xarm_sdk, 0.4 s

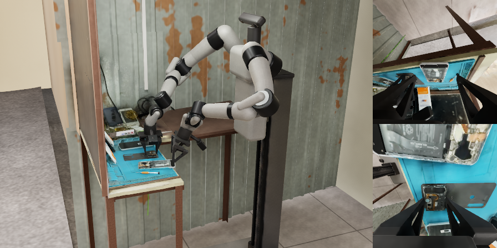R 445 -55 19, 0 3 -100, 99 -13 0, 46. L 380 82 51, 40 -11 -91, 25 97 -1, 89. Camera 895 1711 816, -31 -89 -34, -94 33 0
right.set_servo_cartesian([445.4, -55.3, 18.9, -179.9, -1.5, 82.6])
right.set_gripper_position(434)
left.set_servo_cartesian([380.2, 82.4, 50.9, -179.7, 24.5, 165.5])
left.set_gripper_position(839)

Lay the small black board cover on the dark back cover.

right.set_servo_cartesian([447.6, -54.8, 16.0, -180.7, -1.5, 82.4])
right.set_gripper_position(387)
left.set_servo_cartesian([380.1, 82.4, 50.9, -179.7, 24.5, 165.5])
left.set_gripper_position(850)
